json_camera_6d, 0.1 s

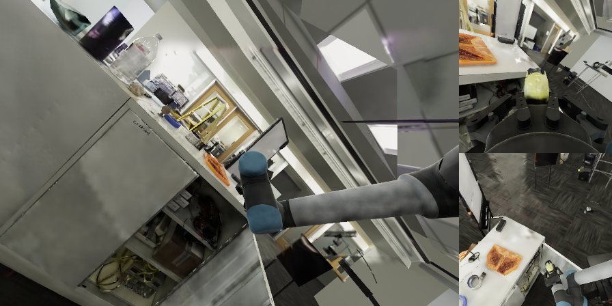R 94 199 609, 11 60 79, 85 36 -39, 41. Camera 184, 73 -68 -5
{"arm": {"position": [0.094, 0.199, 0.609], "rotation": [0.522, -0.714, 0.467, 0.845, 0.360, -0.394], "gripper": 0.041}}

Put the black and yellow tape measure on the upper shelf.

{"arm": {"position": [0.087, 0.203, 0.612], "rotation": [0.523, -0.708, 0.474, 0.846, 0.365, -0.388], "gripper": 0.002}}
